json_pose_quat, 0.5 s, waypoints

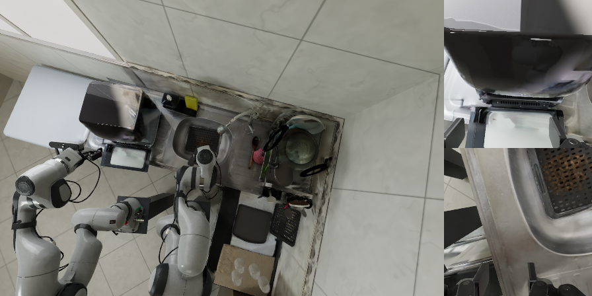R 304 -322 350, -7 2 -100, 89 -45 -7, 45. L 355 258 552, 51 0 -86, -4 -100 -2, 89. Camera 252 -401 1514, 15 1 -99, 6 -100 0
{"right": {"position": [0.304, -0.322, 0.350], "rotation": [0.026, -0.850, -0.526, 0.027], "gripper": 0.045}, "left": {"position": [0.355, 0.258, 0.552], "rotation": [0.005, -0.965, 0.022, -0.262], "gripper": 0.089}}

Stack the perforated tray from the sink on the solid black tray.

{"right": {"position": [0.441, -0.244, 0.238], "rotation": [0.027, -0.753, -0.657, 0.029], "gripper": 0.044}}
